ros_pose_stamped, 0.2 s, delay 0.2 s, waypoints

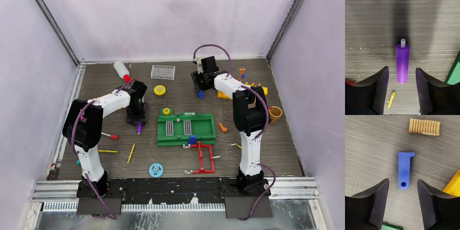R 501 -154 68, 60 22 -77, 35 -94 0, 48. L 313 165 29, 17 1 -99, 1 -100 0, 45. Camera -171 -29 950, 50 2 -87, -1 -100 -3
right_pose: {position: {x: 0.5010, y: -0.1542, z: 0.0676}, orientation: {x: -0.926, y: -0.165, z: -0.334, w: 0.059}}
right_gripper: {position: 0.0479}
left_pose: {position: {x: 0.3130, y: 0.1649, z: 0.0287}, orientation: {x: -0.996, y: -0.006, z: -0.085, w: 0.003}}
left_gripper: {position: 0.0447}

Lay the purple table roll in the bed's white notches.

right_pose: {position: {x: 0.5001, y: -0.1538, z: 0.0671}, orientation: {x: -0.926, y: -0.161, z: -0.336, w: 0.057}}
right_gripper: {position: 0.0477}
left_pose: {position: {x: 0.3149, y: 0.1650, z: 0.0182}, orientation: {x: -0.996, y: -0.007, z: -0.086, w: 0.001}}
left_gripper: {position: 0.0443}
